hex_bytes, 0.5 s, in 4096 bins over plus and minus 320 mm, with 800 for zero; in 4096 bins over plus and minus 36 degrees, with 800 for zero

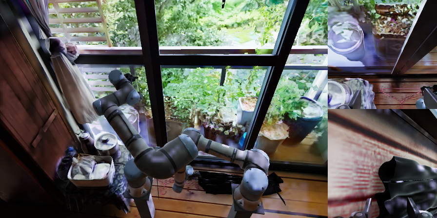R 189 1663 896, 70 70 14, 71 -71 0, 52. L -256 793 981, 8 89 45, 99 -2 -14, 88. Camera 1703, -5 67 74, 100 7 0

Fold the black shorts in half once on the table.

7FB7EC8187FE7F4810942800800800800800800000
